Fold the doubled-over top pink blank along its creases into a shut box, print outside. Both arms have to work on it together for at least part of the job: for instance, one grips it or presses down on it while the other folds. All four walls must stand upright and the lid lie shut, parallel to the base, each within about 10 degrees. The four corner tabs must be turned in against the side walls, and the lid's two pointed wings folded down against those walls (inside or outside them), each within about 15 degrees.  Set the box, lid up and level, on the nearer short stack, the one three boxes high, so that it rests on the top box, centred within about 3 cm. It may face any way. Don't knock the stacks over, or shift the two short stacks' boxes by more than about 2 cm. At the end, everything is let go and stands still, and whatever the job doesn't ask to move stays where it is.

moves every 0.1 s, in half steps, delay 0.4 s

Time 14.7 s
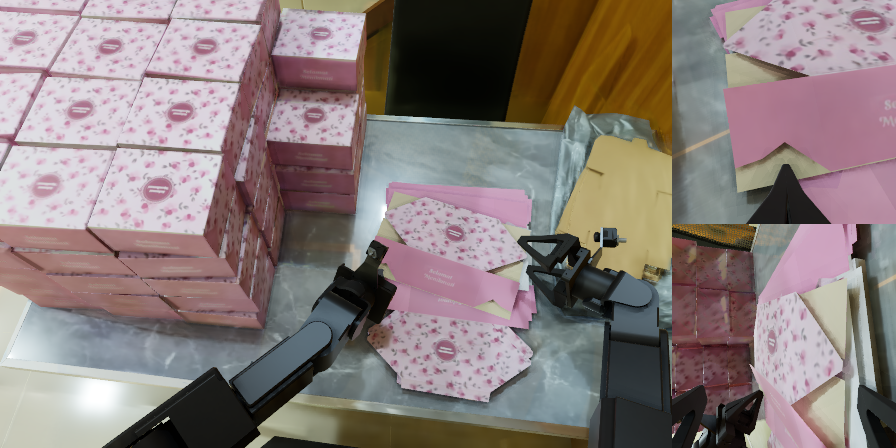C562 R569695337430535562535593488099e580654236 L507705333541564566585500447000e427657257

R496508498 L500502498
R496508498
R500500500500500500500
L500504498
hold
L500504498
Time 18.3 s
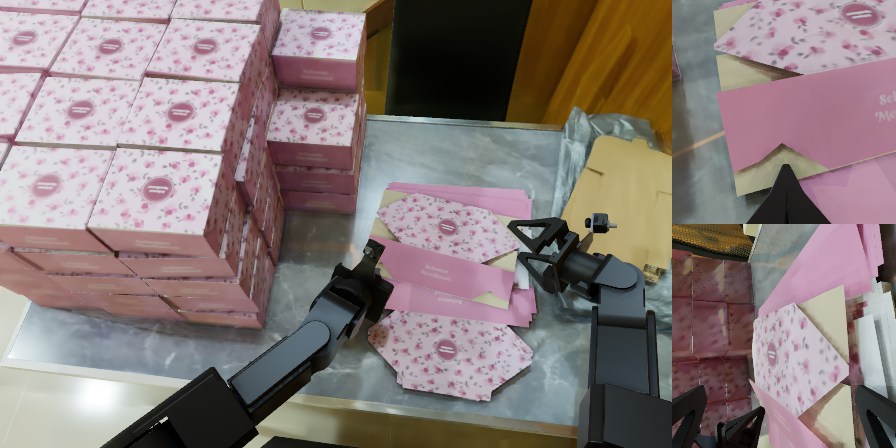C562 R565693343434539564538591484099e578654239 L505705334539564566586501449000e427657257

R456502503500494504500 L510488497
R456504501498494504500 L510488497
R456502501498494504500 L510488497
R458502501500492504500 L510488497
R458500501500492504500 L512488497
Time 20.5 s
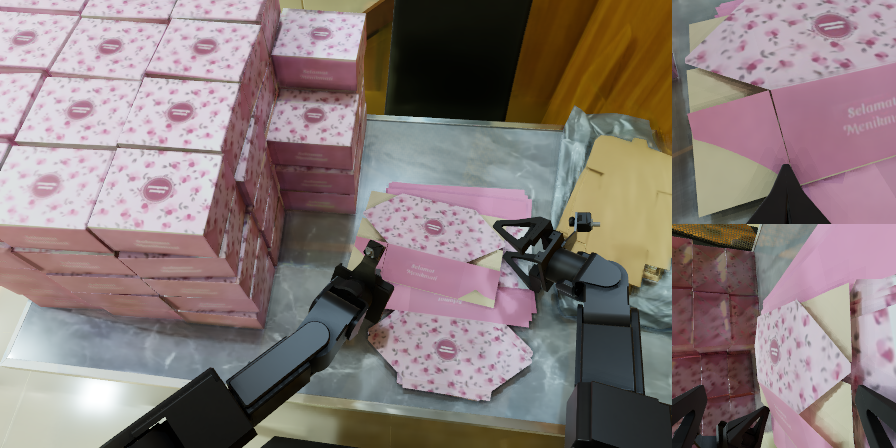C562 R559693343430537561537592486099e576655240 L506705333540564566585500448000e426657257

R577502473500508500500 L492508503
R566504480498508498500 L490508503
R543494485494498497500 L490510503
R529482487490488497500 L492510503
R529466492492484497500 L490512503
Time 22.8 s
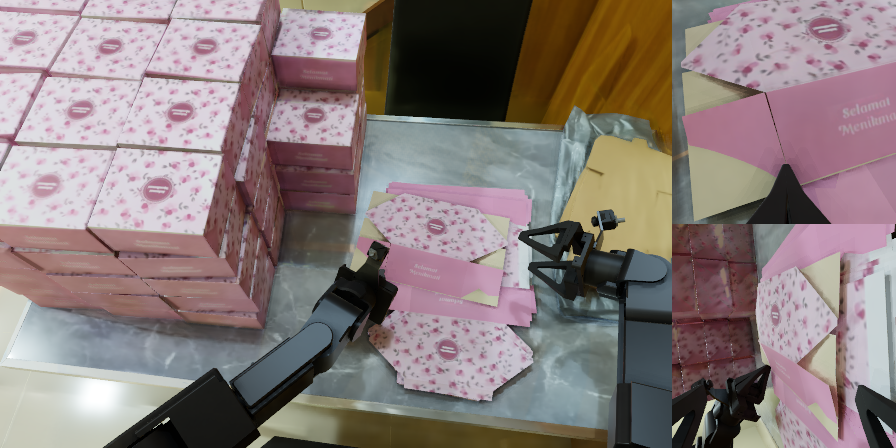C562 R568689335421541546539591485099e585651239 L508705333542563566585500447000e427657257

R448508520506502499500 L490504503
R445506515 L490502503
R433508512502494500500 L490502503
R441508515504496498500 L490502503
R441504515504496500500e485504510 L490502503
R447508510502496500500e487502508 L490502503
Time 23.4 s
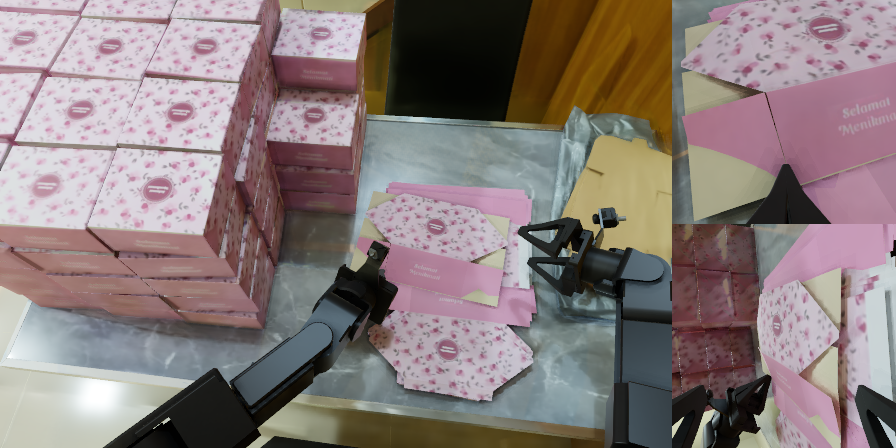C562 R565689338423539550538592487099e584651240 L508705333541563566585500447000e427657257

R462512503 L490502503
R476518501 L494500503
R476516499 L496500502
R478518499
R476516503
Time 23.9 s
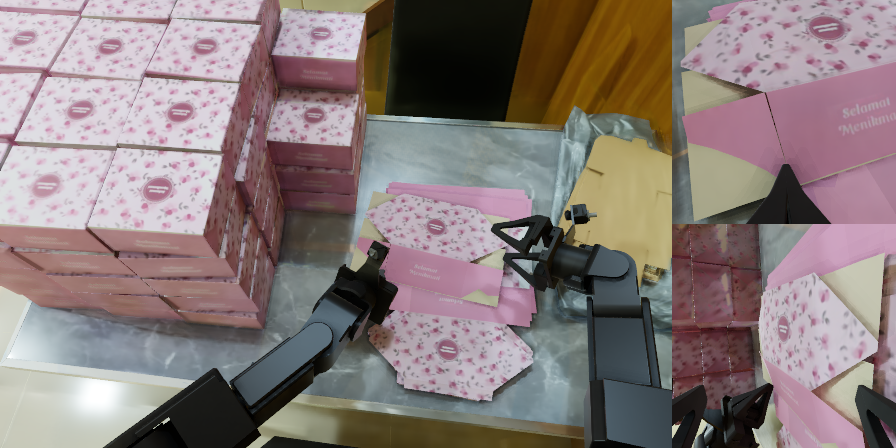C562 R558690340424539551540591489099e581652241 L508705333541563566585500447000e427657257

R478518503 L498498502
R476516503
R476516505
R476516503
R476512503
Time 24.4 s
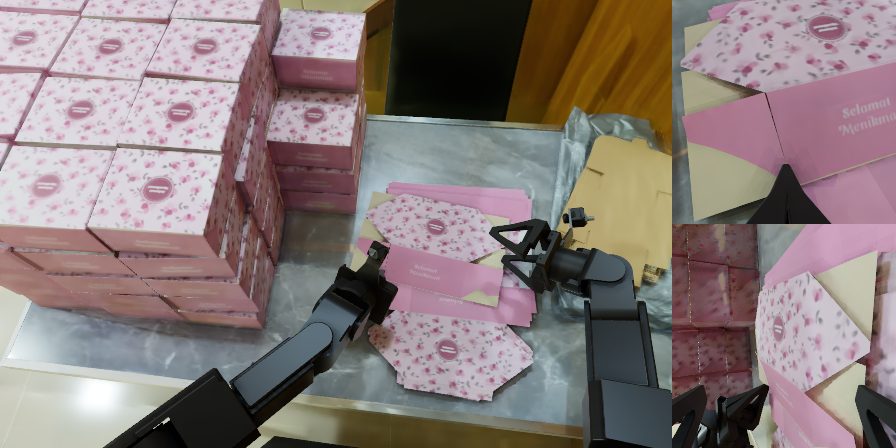C562 R558693340423539551539591489099e581652241 L508705333541563565585500447000e427657257

R476510501
R476510501
R476510501
R478510499 L502496502
R481510496
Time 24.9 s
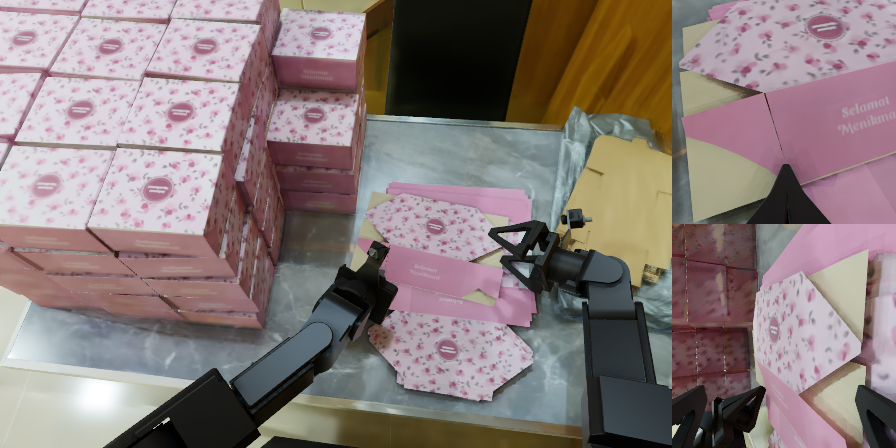C562 R558694340423538552539591491099e581652243 L507705333541564565585500447000e427657257

R485508496
R490504497
R494504497 L500496500
R494504497
R499502488 L506496497
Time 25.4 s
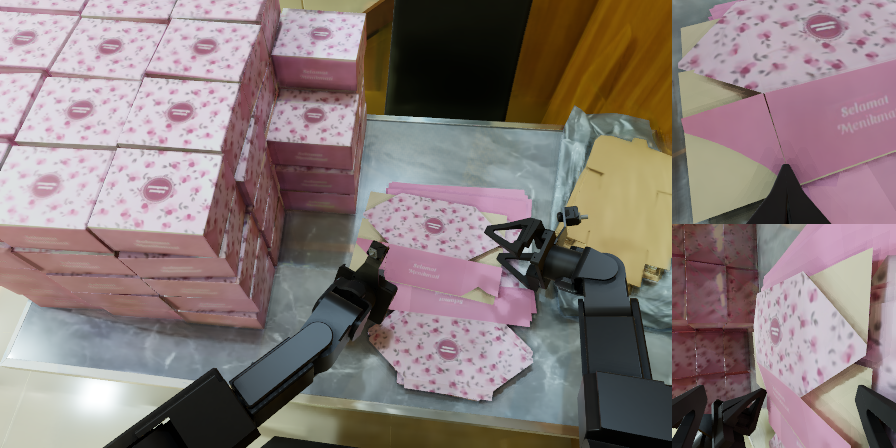C562 R556694342423538551539591491099e580652244 L507705333541564565585500447000e427657257

R503502477498500500500 L507494495
R510502463496502502500 L510496487
R518506448494504503500 L514498480
R529504440494508503500 L521500473
R536504431494508503500 L522502467
R541504425494508501500 L530502462
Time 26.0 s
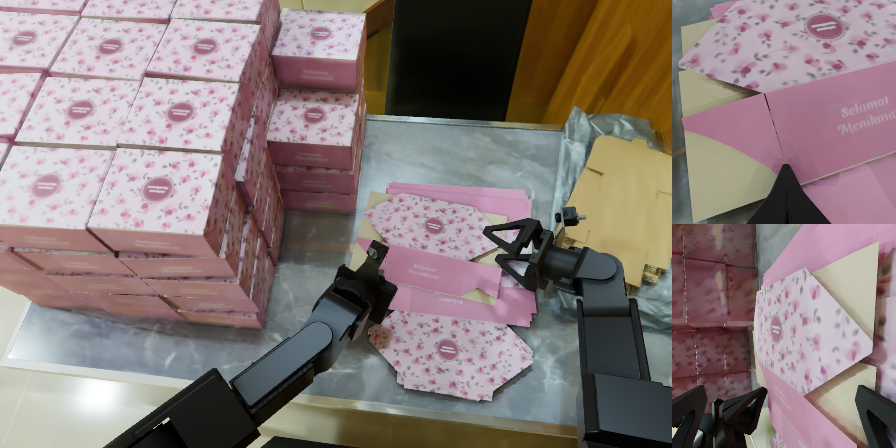C562 R555694339423539550540591490099e580653241 L507705333540564565585500448000e427657257

R545504424494508499500 L533502460
R545502424494508501500 L533502460
R543502424492508501500 L532502462
R542504427492508499500 L533502460
R538502429494506499500 L532502462
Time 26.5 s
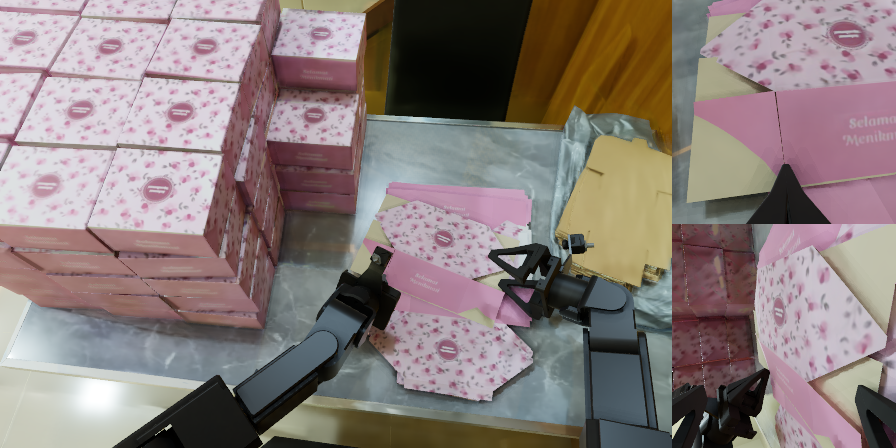C562 R557694326424538552535592484099e579657227 L509705329539564566586501449000e429658255

R532502450496504498500e526490449 L524502469
R531502456496504498500e527488455 L521502473
R529502456496504497500 L519502474
R527502456496504498500 L517502474
R526502461496504498500 L517502476
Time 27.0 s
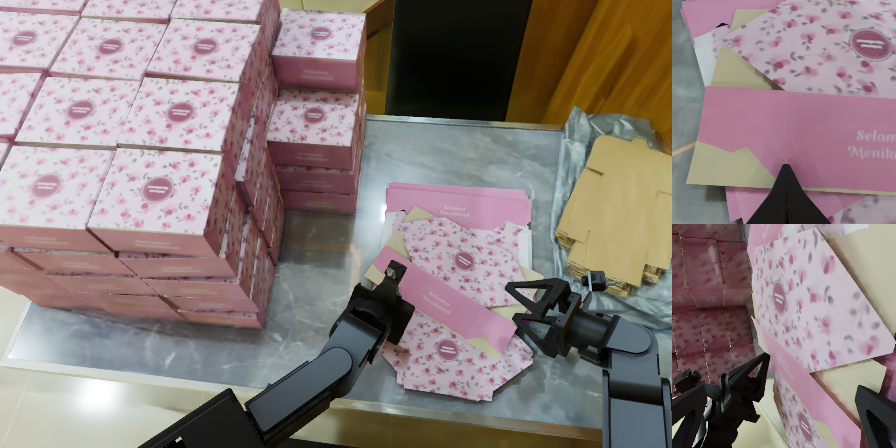C562 R561694312425538554531593478099e580658212 L515705323540564566585500448000e431660252

R528502466496504498500 L517502478
R526502467 L516502478
R527502471 L516502478
R525502475496502497500e525486475 L514502480
R525502473496504498500e525484475 L514502480
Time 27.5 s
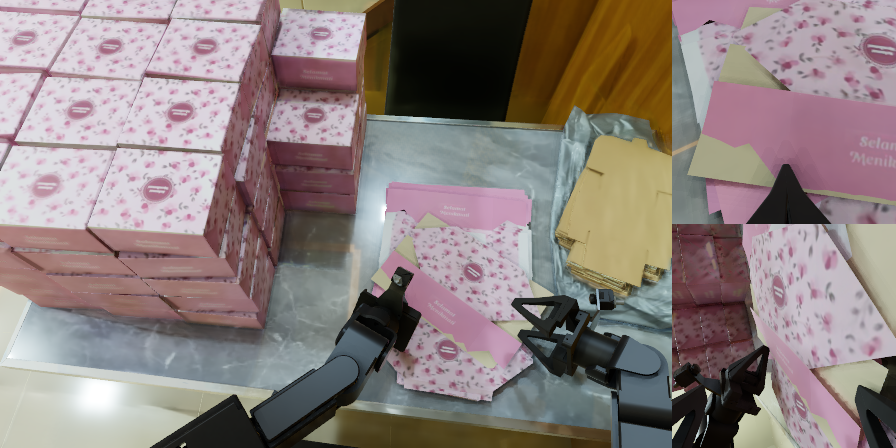C562 R561694307426538555530592476099e581657206 L516705321540564566585500448000e433660251

R525502471 L514502480
R521502475 L510502483
R522502483 L508502485
R522502485 L508502485
R522502485 L509502487
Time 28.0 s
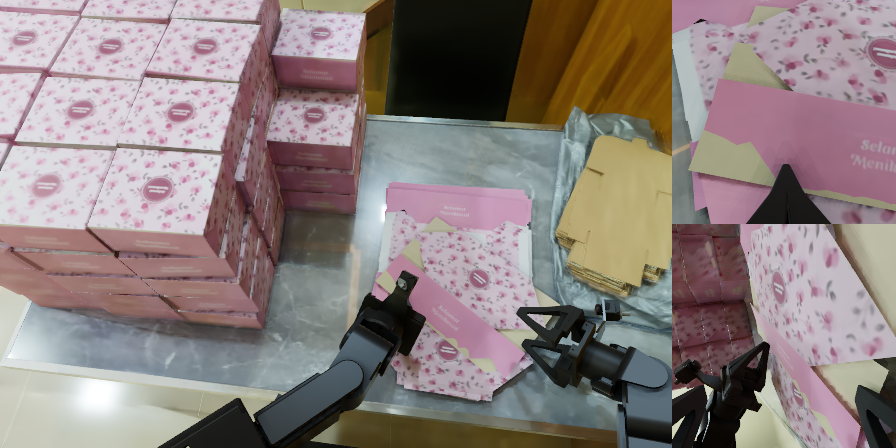C562 R563694303426538556529592474099e582656203 L518705319540564565585500447000e434661250

R522502485 L507502489
R523502487 L505502491
R517502490 L502502496
R513502494
R511502495 L496500502
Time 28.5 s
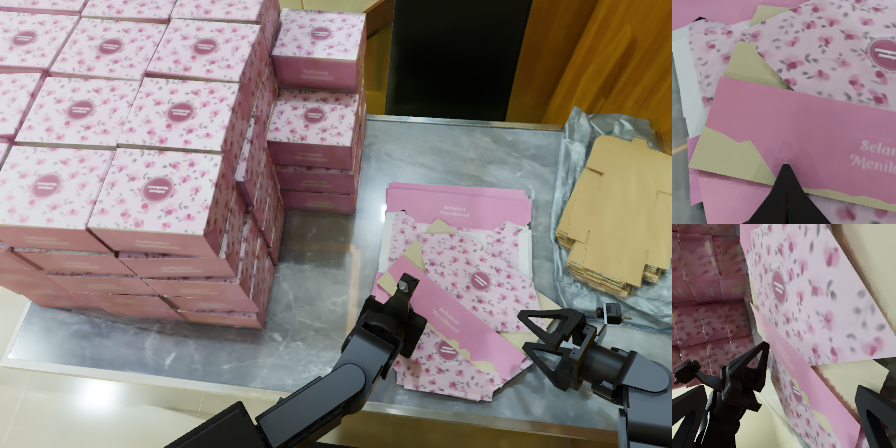C562 R563694302426538555529592474099e583656201 L518705318540564566585500448000e434661250

R510502497 L496500502
R510502497 L496500502
R510502497
R510500497 L495488505
R510500497 L491476507
R510500497 L473474529
R506500499 L454480550
L444490555504496502500
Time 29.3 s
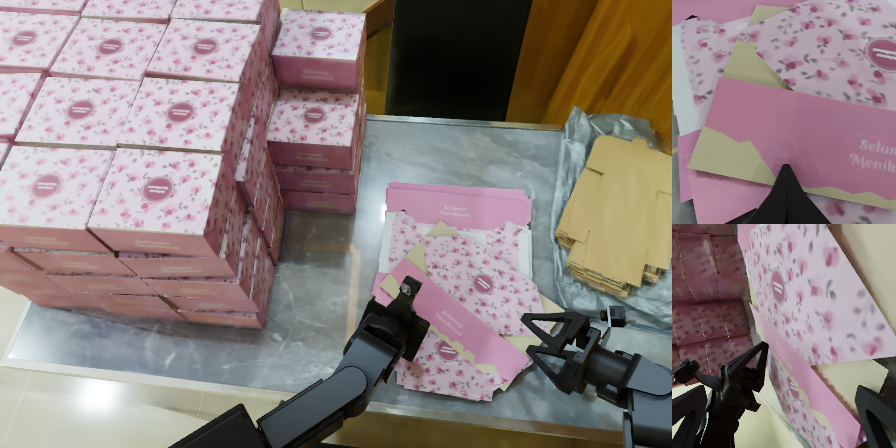C562 R564695301426539555530592474099e584655201 L519705317541565565585499447000e433661249

L460492551506496501500
L482496536
L489506525
L492508521
L494506521
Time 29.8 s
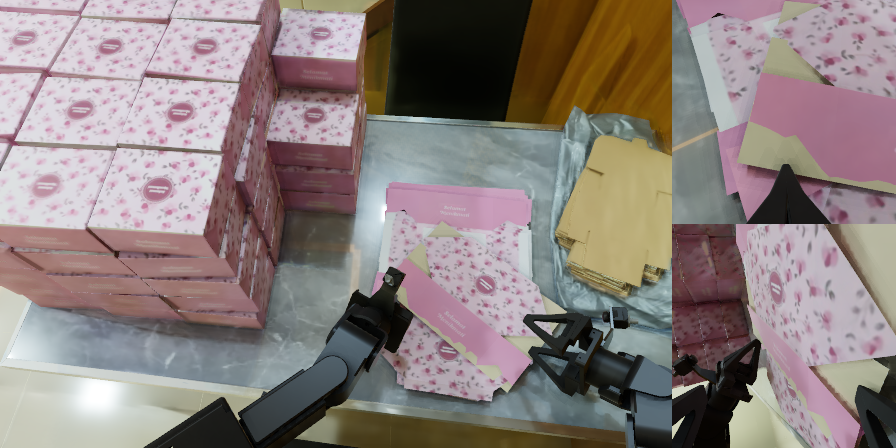C562 R565695301427540555530592473099e584655200 L511704322540565565585500447000e429660250

L494506519
R500490500500504498500 L494504519
R500482498502508498500 L492504519
R518482498506508497500 L492502519
R531486504506506497500 L490504517
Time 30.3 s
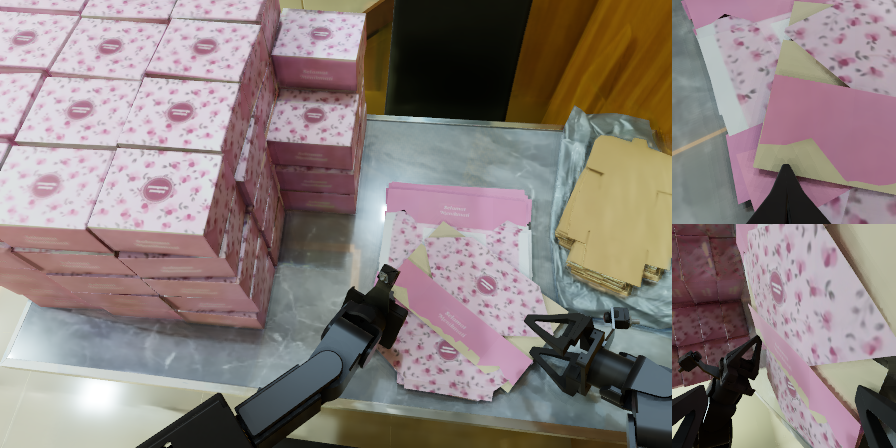C562 R565695301427540555530592473099e584655200 L511706323542564565585500447000e428660251

R538488512506506497500 L490504517
R534488512506504497500 L490504517
R518496518506502499500 L491504513
R507500523506500499500 L495502505
R503502524
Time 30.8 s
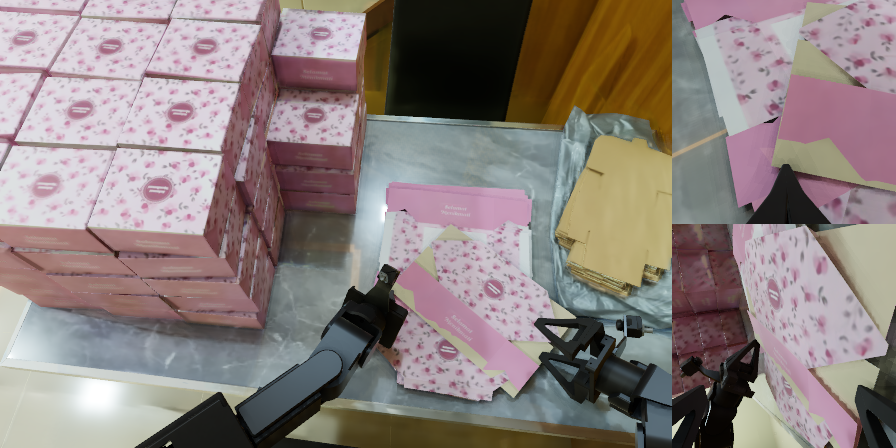C562 R572695299432542560530591470099e585654197 L511706324542563565584500446000e428659252

R500496530
R500494530506500499500
R491494527
R485496528
R483494526
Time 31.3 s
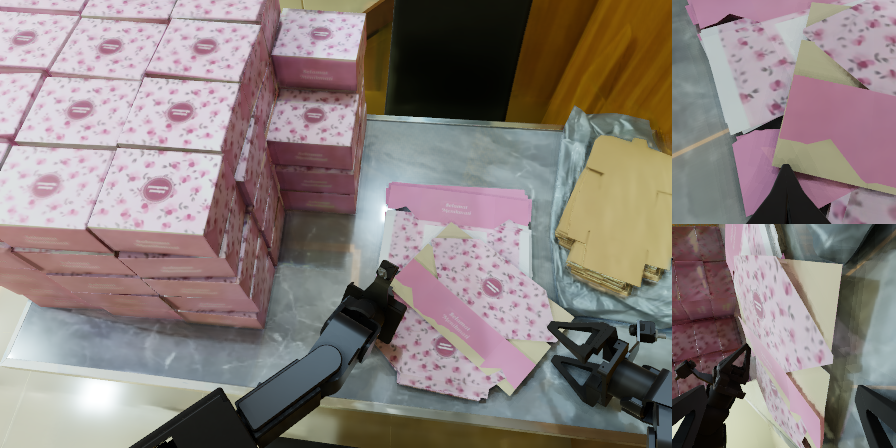C562 R575698300433542561529591470099e586654198 L511706325541563565585500447000e428659252

R483494522
R482494518
R482494516
R482494518
R482494518
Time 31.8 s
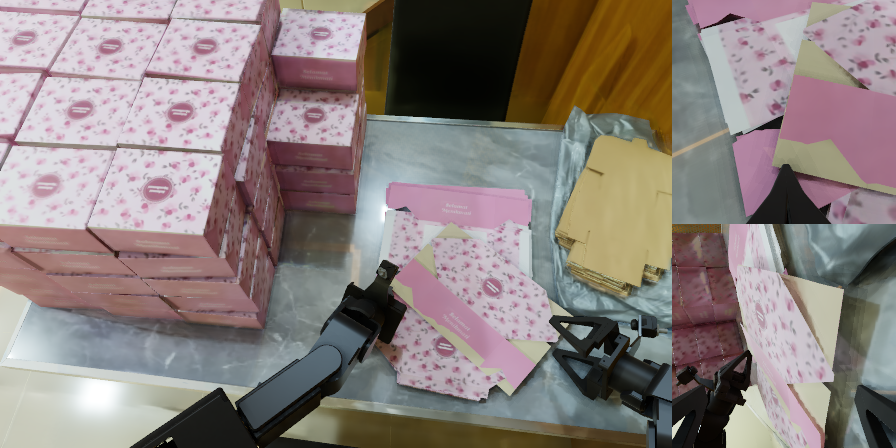C562 R576698301433542562529591470098e586654200 L511706325541563565585500447000e428659252

R482494516
R482494516
R482494518
R486488514 L504494502
R489484511 L506488501
R491480509 L508482501
R493476509506496501500 L512474501
R493480511506496499500 L514476500
R495482513 L514476500505502495500
R495482513 L512478501505502495500
R493482513 L512480501
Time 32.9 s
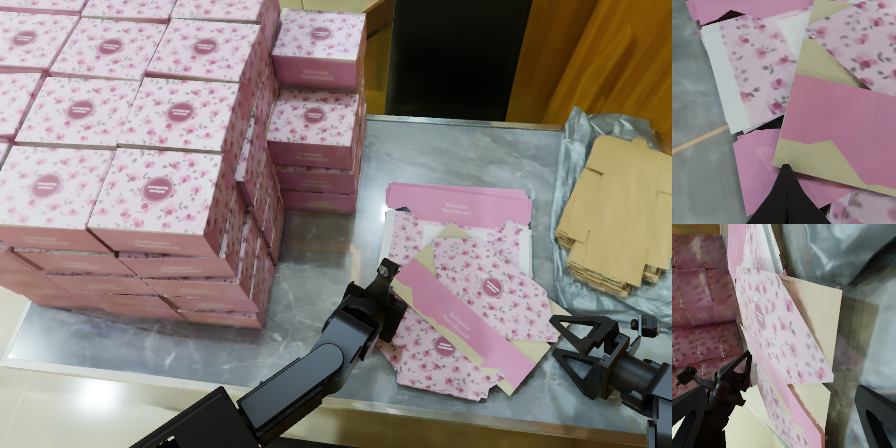C562 R575698301433542561529591469098e586654200 L510706325539566564585500448000e429659253

R493482513 L512480501
R495484511 L512480501
R497492506 L512482499
R497496504 L508488499
R498498502 L504494500
R498496502
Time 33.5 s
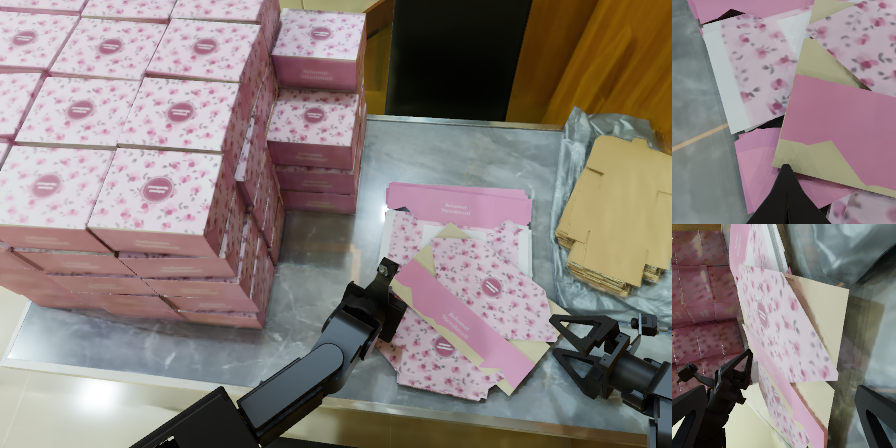C562 R575697302433542561530591471098e586654200 L511705325540565565585499448000e429659253

R498498502
hold
hold
hold
R502504502500504500500 L508504503
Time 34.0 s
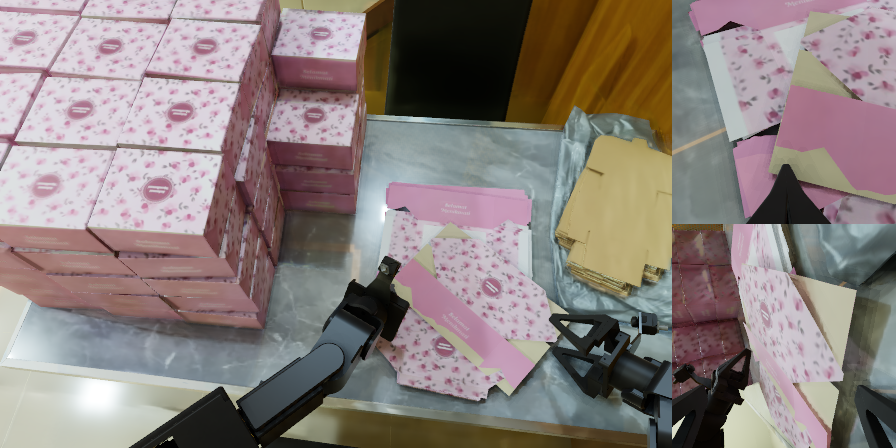C562 R575696302433542561530591471098e586654200 L512703325541564565585499448000e429659253

R506508501500506500500 L519506506
R502510500 L515512504
R500510500 L511512505
R498508500 L500514504
R498508500 L498516504
R496510502 L500516504
R494510503 L502516504
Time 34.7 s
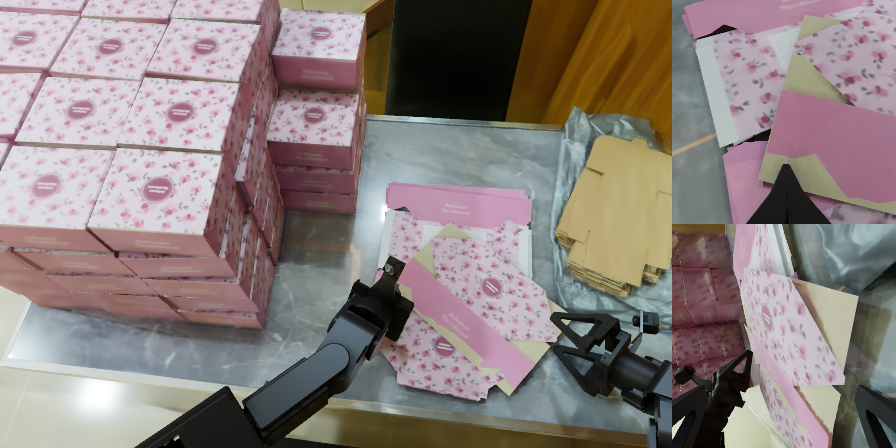C562 R576696302434541562530591472098e586654200 L514704325541563566585499448000e431659253

R489508507 L500514502
R485508510 L500512502
R481508512 L498512502
R479510513 L498512502
R477510511 L498512502
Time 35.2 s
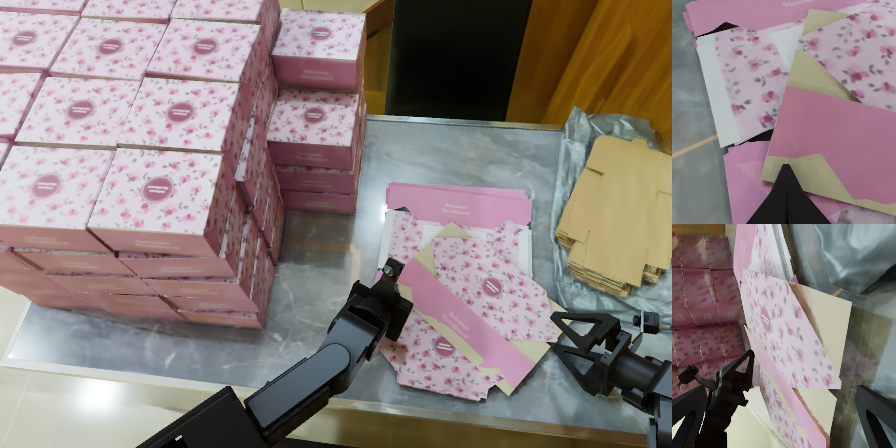C562 R576696303434541563530591472098e586654201 L513705326541562567585499448000e431659253

R477510511 L498510500
R479498511 L498510498
R479488511 L496510497
R481490506 L496510497
R483484506 L496510497
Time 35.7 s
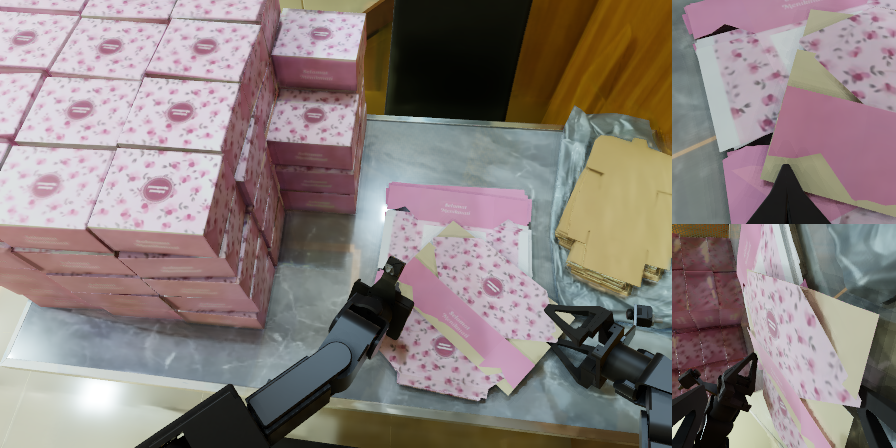C562 R574696306434541564530591472098e585655202 L514705327541562567585500448000e432659254

R482484504 L497510494
R484482504 L497508494
R486482502 L499508494
R486484502 L499506494
R486484500 L501506494
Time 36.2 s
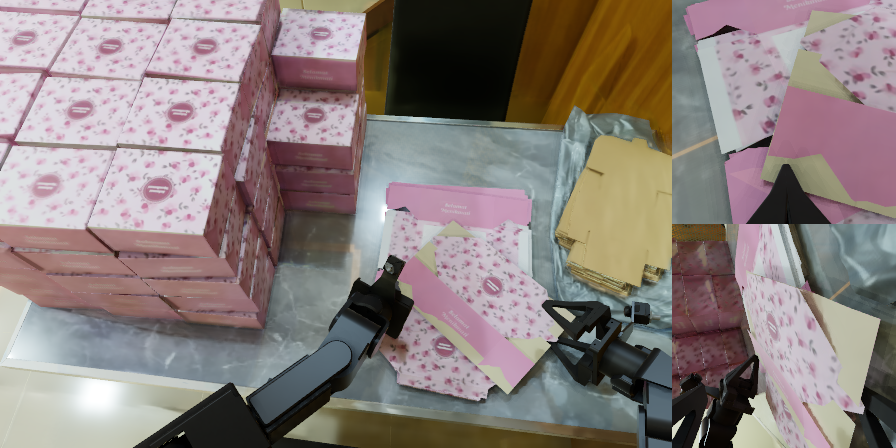C562 R573694307435542563529591470098e585655203 L513705328540562567586500449000e432659254

R486490498 L501506494
R487496495 L501506492
R487500495 L501506492
R489502495 L501506492
R490502497 L501506492
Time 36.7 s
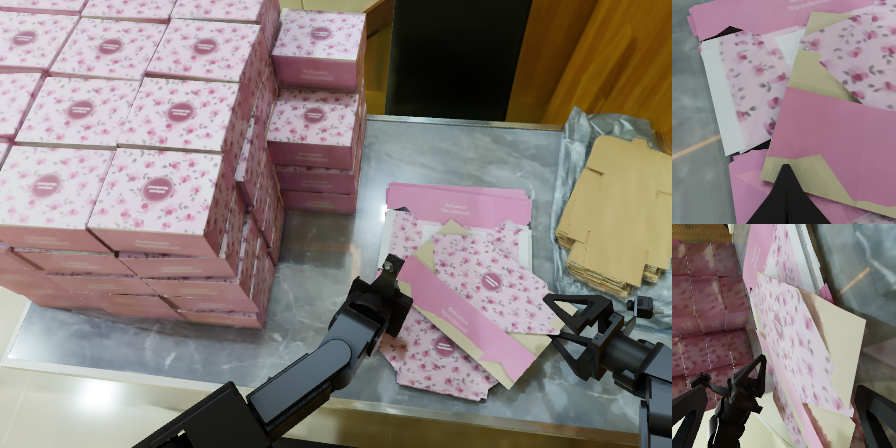C562 R572690308435541564529591471098e585655203 L513705328540562567586500449000e432659254

R490504497 L501506492
R490502497 L501506492
R492502499 L501506492
R492504499 L501506492
R494504499 L501506492
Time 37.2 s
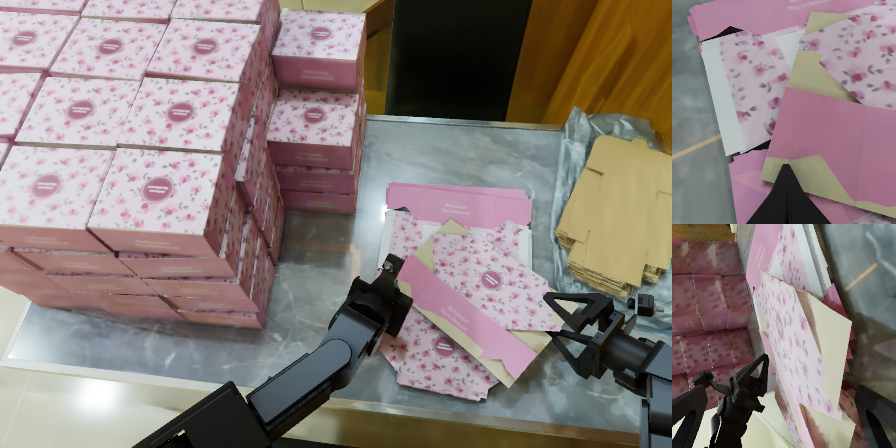C562 R572690308435541564529591471098e585655203 L513705328540562567586500449000e432659254

R496504498 L501506492
L501506492
L501506492
L501506492
R505510495 L501506492
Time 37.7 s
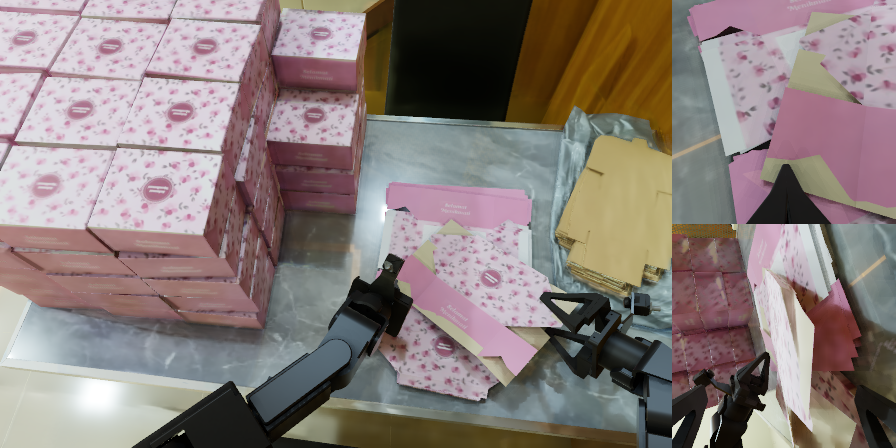C562 R571690308434541563529591471098e584655203 L513705328540562567586500449000e432659254

R509518493 L501506492
R511524491 L501506492
R513528488 L501506492
R515526488 L501506492
R515524488 L501506494
R514524486 L501506492
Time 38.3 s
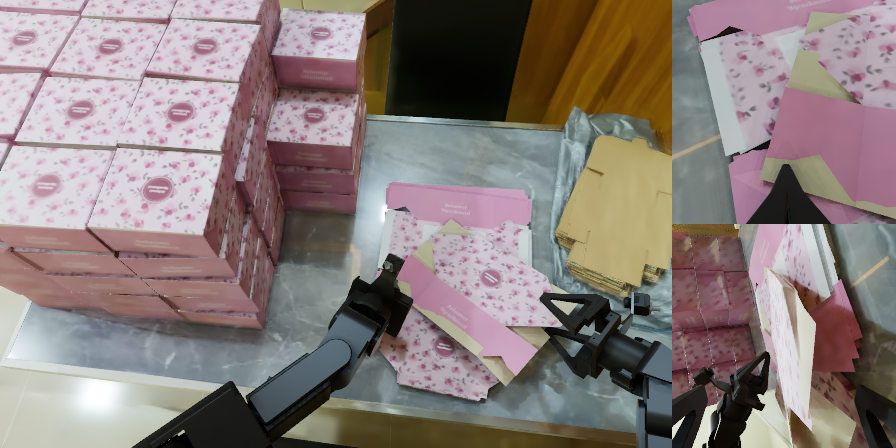C562 R571691308434540564530592473098e584655203 L513705328540562567586500449000e432659254

R516522486 L499506494
R523514477 L501506494
R529506472 L499506494
R531502474 L501506494
R523482477502510496500 L501504494
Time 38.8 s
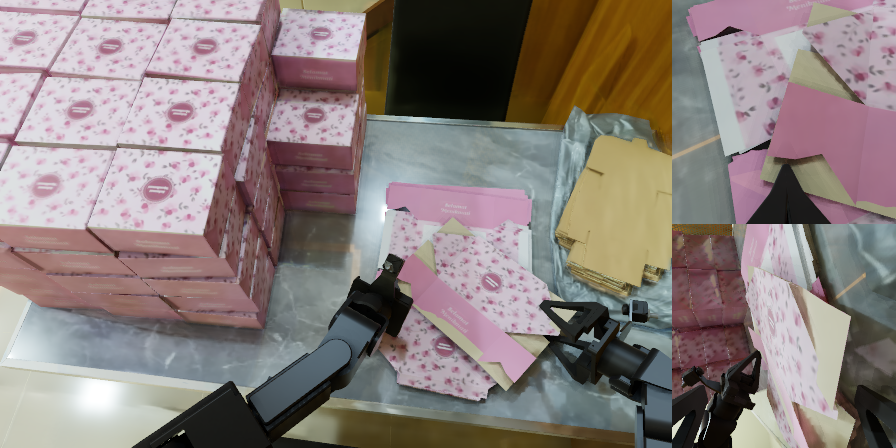C562 R572695306433540563530592473098e584655201 L513705328540562567586500449000e432659254

R516464478503514496500 L499506494
R508464483505508495500 L501506494
R508478497506504497500 L499506494
R509488505 L501506494
R511492505 L499506494
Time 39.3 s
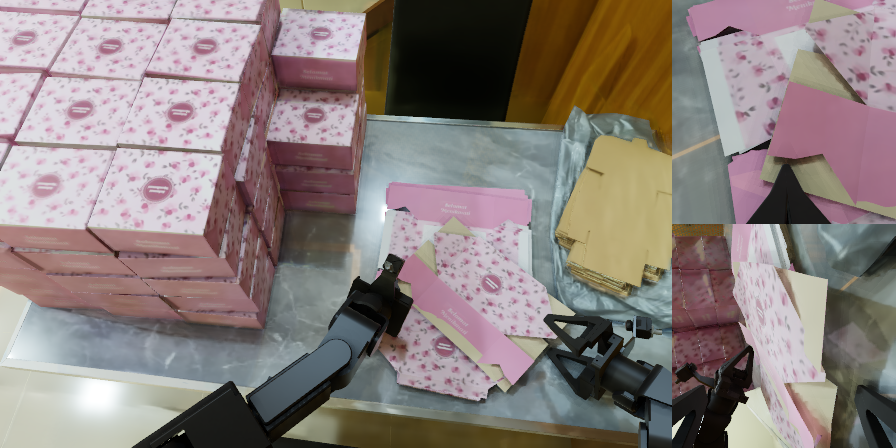C562 R574695300436542565529591470098e584655198 L513705328540562567586500448000e432659254

R511490505 L499506494
R511492505 L499506494
R509494505 L499506494
R504496503 L501506494
R504498500 L501506494
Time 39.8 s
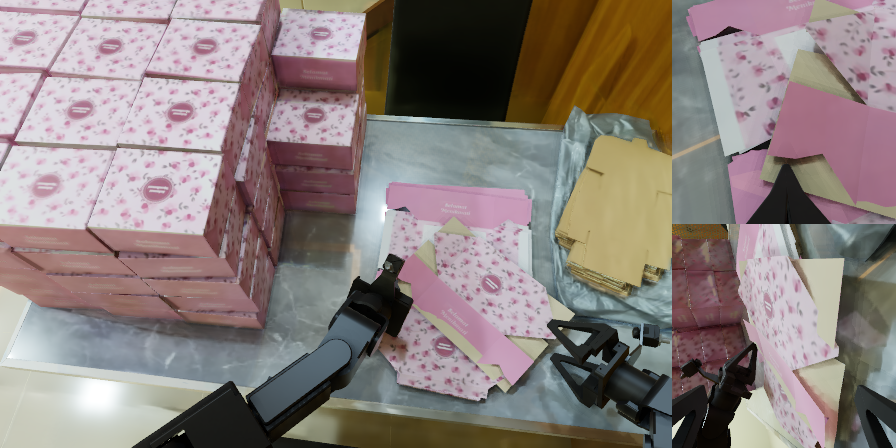C562 R573694299437541566529591471098e583655194 L513705328540562567586500448000e432659254

L499506494
L499506494
L501506494
L499506494
R488486503502504498500 L501506492
R475474507502510496500 L501506494
R459478513504506498500 L501506494
R454498516 L499506494
R471520511 L499506494
R482530504 L499506494
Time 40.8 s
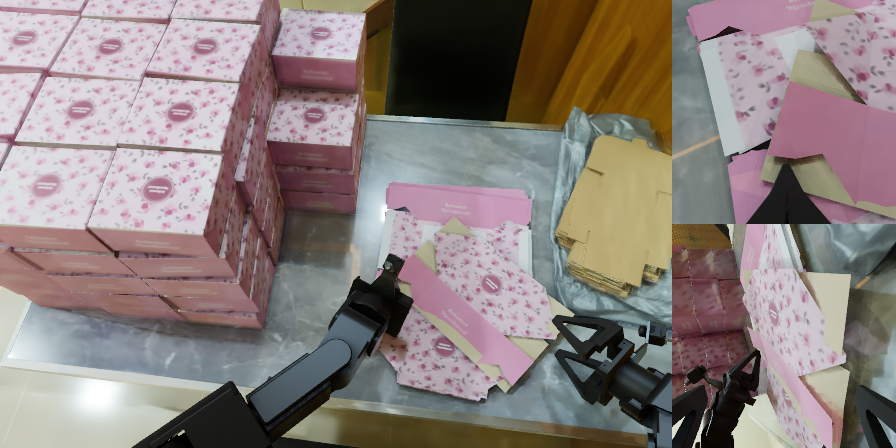C562 R574690301442541570529591470098e582655194 L513705328540562567586500448000e432659254

R490532503 L499506494
R492538501 L499506494
R485530508 L499506494
R480518517 L499506494
R476508521 L501506494
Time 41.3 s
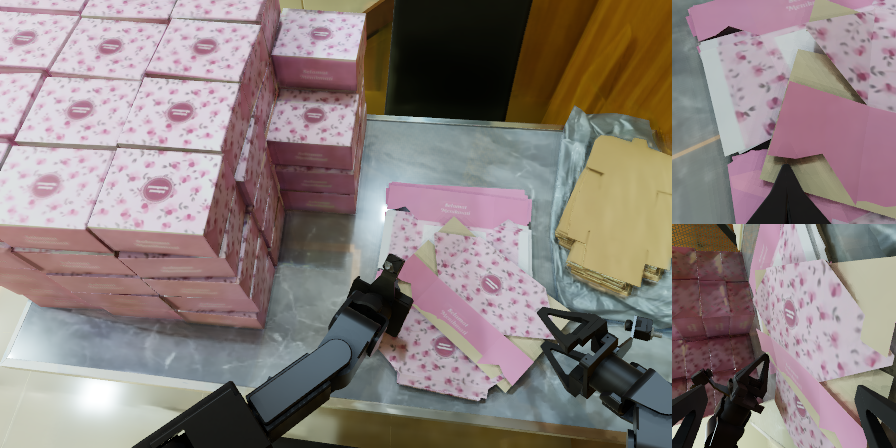C562 R569691302442540572529592472098e578657194 L513705328540562567586500448000e432659254

R476506519 L499506494
R476510517 L499506494
R474510519 L499506494
R480498518 L499506494
R486488514 L499506494
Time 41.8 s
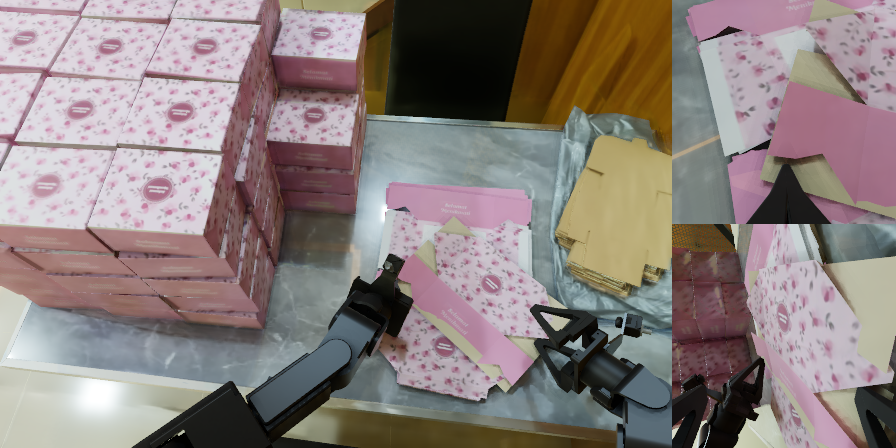C562 R567693305442540571529592472098e578657196 L513705328540562567586500448000e432659254

R489480511 L499506494
R491474513 L499506494
R493480511 L499506494
R495490509 L499504494
R497498504 L499504494
